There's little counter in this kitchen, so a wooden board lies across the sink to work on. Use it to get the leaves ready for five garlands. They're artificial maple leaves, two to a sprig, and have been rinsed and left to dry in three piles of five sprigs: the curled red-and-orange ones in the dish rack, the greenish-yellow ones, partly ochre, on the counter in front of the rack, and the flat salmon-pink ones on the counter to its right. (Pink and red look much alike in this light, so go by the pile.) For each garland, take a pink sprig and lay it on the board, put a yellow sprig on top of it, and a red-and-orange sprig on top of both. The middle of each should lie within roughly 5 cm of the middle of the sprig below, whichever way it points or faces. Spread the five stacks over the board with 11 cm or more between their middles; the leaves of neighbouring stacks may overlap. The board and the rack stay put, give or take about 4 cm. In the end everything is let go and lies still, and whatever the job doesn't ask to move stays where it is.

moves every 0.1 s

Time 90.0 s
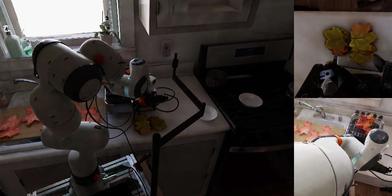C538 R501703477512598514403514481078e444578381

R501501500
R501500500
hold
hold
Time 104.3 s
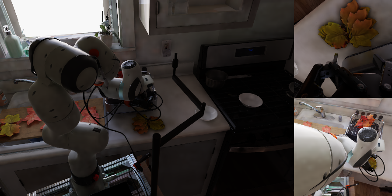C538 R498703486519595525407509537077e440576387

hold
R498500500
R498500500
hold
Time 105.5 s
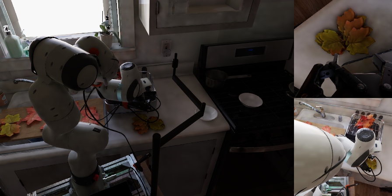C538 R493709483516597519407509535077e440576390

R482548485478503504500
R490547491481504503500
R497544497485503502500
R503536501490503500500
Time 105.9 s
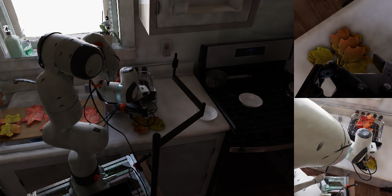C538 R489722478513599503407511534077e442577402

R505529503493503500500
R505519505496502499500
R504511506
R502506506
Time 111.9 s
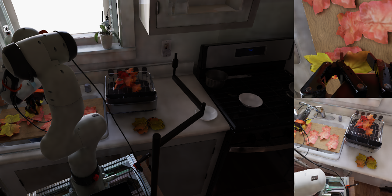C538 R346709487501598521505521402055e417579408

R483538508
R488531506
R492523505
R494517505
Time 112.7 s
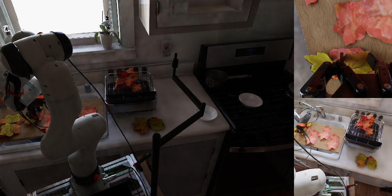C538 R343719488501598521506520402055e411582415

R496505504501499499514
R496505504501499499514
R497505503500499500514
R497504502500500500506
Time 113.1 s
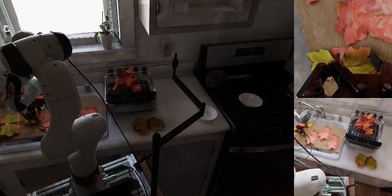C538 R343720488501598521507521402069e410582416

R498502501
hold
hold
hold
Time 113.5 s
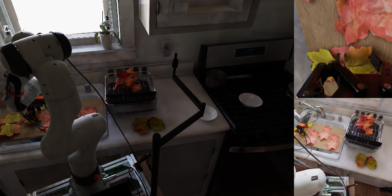C538 R342720489501598521507521402069e410582417

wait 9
R501493498
R501486496
R504473493
R508463490
R521457487498503500508
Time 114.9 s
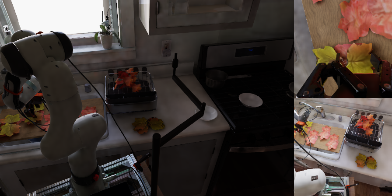C538 R342713489501597523506523403070e413581413

R532454485497505500508
R549457486496508500506
R562460488496511501500
R574467492496517502500
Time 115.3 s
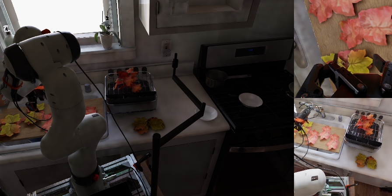C538 R353701488503598522495522403077e423577402

R581472493496522502500
R585477493496526503500
R586480493496530503500
R587483493496532504500
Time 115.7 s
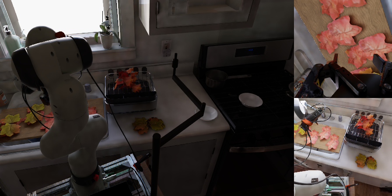C538 R379694490507598519469520407077e434576390

R587486493497533504500
R586489493497534504500
R585491493497534504500
R585493494498534503500
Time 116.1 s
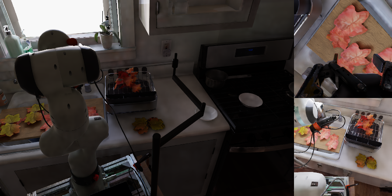C538 R405690490510599514439517423077e440577380

R585495495498533502500
R586499495499533501500
R586501495499533500500
R586505494500533500500
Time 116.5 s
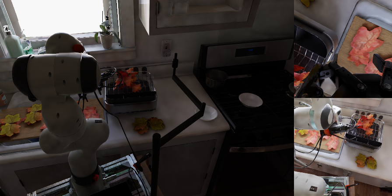C538 R431690490512599510416516448077e440578375

R585507493500533500500
R584511492501532499500
R583514493503532499500
R582519494505531499500
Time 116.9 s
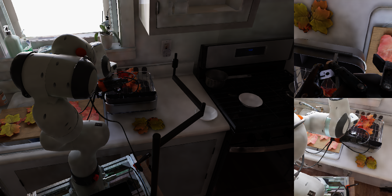C538 R457692488515599508404517480077e439578375

R582524495507530499500
R581529494507526499500
R581532494507522499500
R571531494505515500500
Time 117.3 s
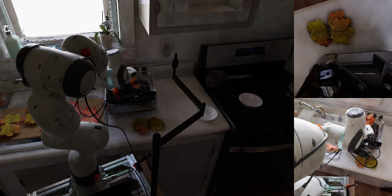C538 R480698486518598512402517507077e438577380

R563530495503510500500
R548524497501505499500
R538518499
R526511502
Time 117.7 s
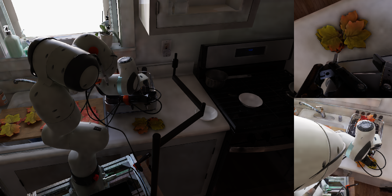C538 R492705484518597513403516516077e440576388

R518506502
R513503502
R511501502
R510501501
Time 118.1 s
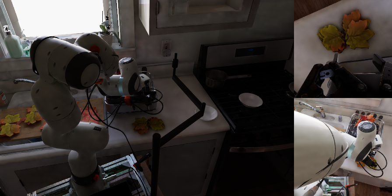C538 R494706485519597513403517516077e441576390

R510501501
R509502500
R506502500
R503501501
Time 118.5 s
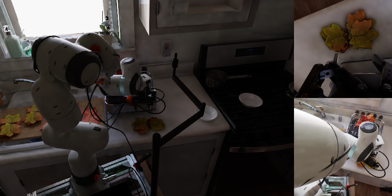C538 R496706485520597512403518514077e441576391

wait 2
R498500500
R498500500
R498500500
R498500500
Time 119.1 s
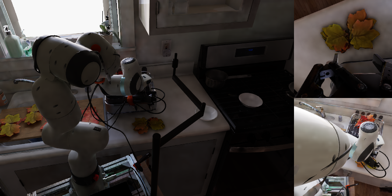C538 R497706485520597512403518514077e441576392

R498500500
R498500500
R498500500
R498500500
R496504496
R494508492499500501500
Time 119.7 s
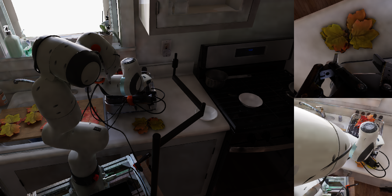C538 R497706485520597512403518514077e441576392

R489520481496500501500
R486530473493501501500
R486540469491501500500
R489546470489501499500
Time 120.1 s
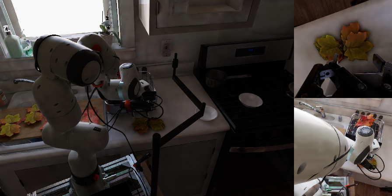C538 R493713479517598507402516513077e441576393

R496545478491502499500
R502542485493502498500
R506534492496502498500
R508527496498501498500
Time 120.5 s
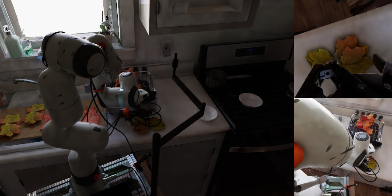C538 R491726473516599500402516511077e443577404

R508517498
R507510500
R507505500
R506502501
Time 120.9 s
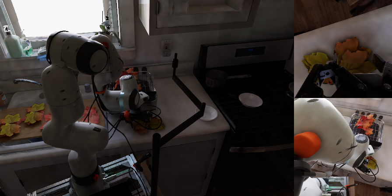C538 R491730473517599499402516511077e444578409

R506501500
R506501500
R505501500
R505500500
R505500500
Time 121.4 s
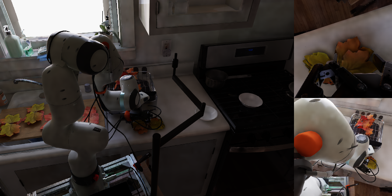C538 R492730473517598499402517512077e444579410

R503500500
R502500500
hold
hold
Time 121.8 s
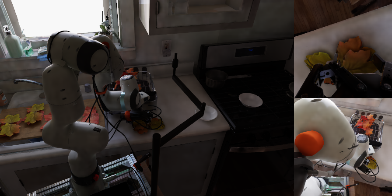C538 R493730473518598499402518512077e444579410

hold
R500500499500500500467
R500500499500500500467
R499500500500500500470
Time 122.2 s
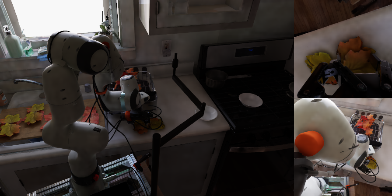C538 R493730473518598499402518512061e444579410

R499500500500500500479
R499500500500500500488
R499500500500500500489
R499500500500500500489
R499494500
R499489500
R498476499
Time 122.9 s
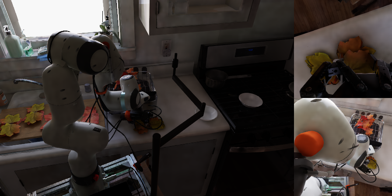C538 R493729473518598499403518512055e444578409

R497464498499499500490
R492446495497497501490
R486432492495494502490
R476424488494490504490
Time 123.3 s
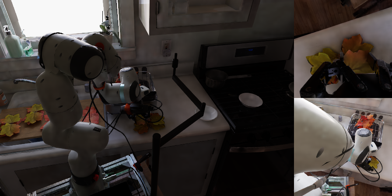C538 R493717472520598495403520510055e442577397

R467421485493486505490
R456425483493482507490
R449430483493480509490
R442438484494478509490
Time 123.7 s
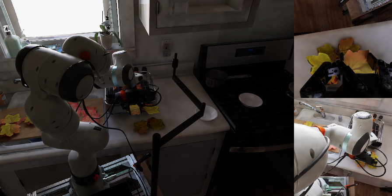C538 R485696469518598490402518494055e438578375

R438444486495476509490
R432454491497475508490
R428461495498475508490
R423470500499475507490
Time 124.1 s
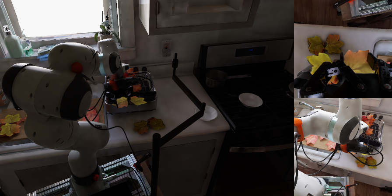C538 R468683468517598490405514472056e438583361

R420477502499474507490
R417486505499473506490
R415492506499472505490
R413500506499472505490
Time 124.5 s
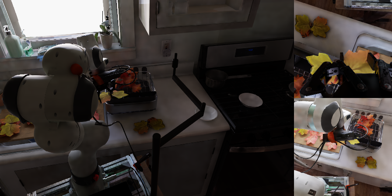C538 R446678472517598496414512450056e441584358

R412505506498471504490
R412510505499471504490
R412515506499471504490
R412520504499471503490
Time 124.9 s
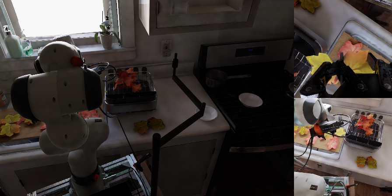C538 R421680474517599502431513429056e444583362

R413523502499471503490
R415527498499471503490
R418529496500471504490
R423533493502473504490
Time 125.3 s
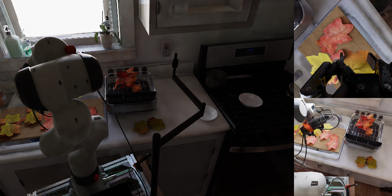C538 R397686475515598509453516413056e443580372

R427537491503475505490
R436543489503478505490
R444547488504481504490
R456552490503485503490
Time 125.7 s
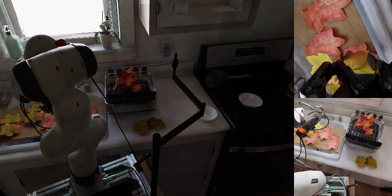C538 R378698473509598518471520406056e438577380

R466555491503489502490
R478551494502493501490
R486546495501496501490
R493536498
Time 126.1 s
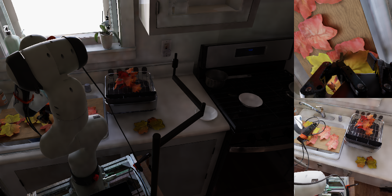C538 R371712472506598521478522405056e430576390

R497528500
R498521500
R499516500
R499510499
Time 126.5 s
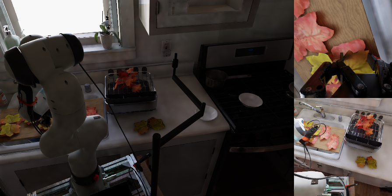C538 R371719472506598521478522405056e426576397

R499505499
R498502499
hold
R499500500500500500514
